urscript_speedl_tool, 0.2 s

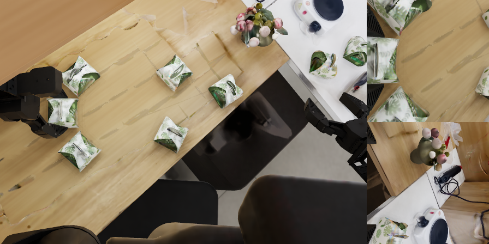R 567 711 231, -19 57 80, 98 3 21, 108. L -73 811 166, 47 88 3, 7 0 -100, 69. Camera 841, 26 95 19, 96 -27 0

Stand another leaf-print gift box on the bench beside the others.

speedl(in_tool([0.000, 0.000, 0.000, 0.00, 0.00, 0.00]), a=5) # right
rq_move(0) # right
speedl(in_tool([0.004, 0.002, -0.117, -0.01, 0.00, -0.01]), a=5) # left
rq_move(89) # left
